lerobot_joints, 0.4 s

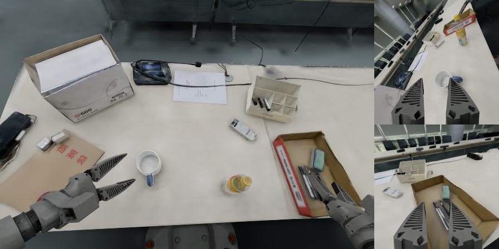R joints -85 -4 38 -140 34 -61 -7, 394 -498 118, 72 -27 -64, -40 -92 -7, 79. L joints 83 59 -21 -117 -7 -1 -48, 471 234 190, 53 -60 -60, -83 -22 -52, 84. Camera 365 63 760, 42 -7 -91, -6 -100 5
{"right_j1.pos": -84.5, "right_j2.pos": -4.1, "right_j3.pos": 37.7, "right_j4.pos": -140.2, "right_j5.pos": 33.8, "right_j6.pos": -60.8, "right_j7.pos": -6.7, "right_grip.pos": 66, "left_j1.pos": 82.9, "left_j2.pos": 58.5, "left_j3.pos": -20.7, "left_j4.pos": -117.0, "left_j5.pos": -6.8, "left_j6.pos": -1.0, "left_j7.pos": -47.6, "left_grip.pos": 70}

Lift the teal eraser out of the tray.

{"right_j1.pos": -76.6, "right_j2.pos": -9.0, "right_j3.pos": 36.7, "right_j4.pos": -132.7, "right_j5.pos": 36.5, "right_j6.pos": -65.8, "right_j7.pos": -14.3, "right_grip.pos": 65, "left_j1.pos": 74.1, "left_j2.pos": 61.1, "left_j3.pos": -11.4, "left_j4.pos": -115.7, "left_j5.pos": -4.0, "left_j6.pos": -8.7, "left_j7.pos": -45.5, "left_grip.pos": 67}
